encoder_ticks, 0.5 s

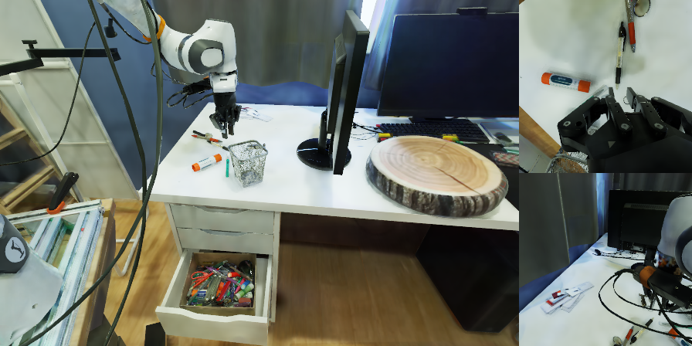R joints 75 50 -29 -94 32 135 85, 441 513 77, 0 -1 -100, 79 61 -1, 28. Camera 311 -322 500, 23 78 -58, 96 -29 0
2896,2622,1718,982,2413,3589,3011,28

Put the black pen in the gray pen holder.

2893,2631,1721,995,2413,3591,3027,28
